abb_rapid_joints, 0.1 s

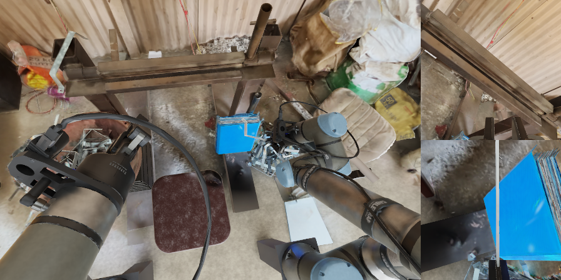R joints -81 -103 -134 -19 104 -65, 480 -320 463, 23 30 -93, 95 -27 15, 2. L joints -95 -55 -122 -35 80 -44, 406 112 916, 83 -25 -50, 18 -73 66, 19. Camera 228 23 1286, 33 -11 -94, -16 -99 6
T_ROB_R: MoveAbsJ [-80.7,-102.6,-133.5,-19.1,103.8,-64.7], vmax, fine, tool0;
T_ROB_R: g_MoveTo 2.5;
T_ROB_L: MoveAbsJ [-95.1,-55.0,-121.7,-35.4,79.6,-44.1], vmax, fine, tool0;
T_ROB_L: g_MoveTo 18.8;

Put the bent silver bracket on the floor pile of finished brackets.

T_ROB_R: MoveAbsJ [-87.1,-106.1,-138.2,-13.6,97.0,-78.3], vmax, fine, tool0;
T_ROB_R: g_MoveTo 0.0;
T_ROB_L: g_MoveTo 19.1;
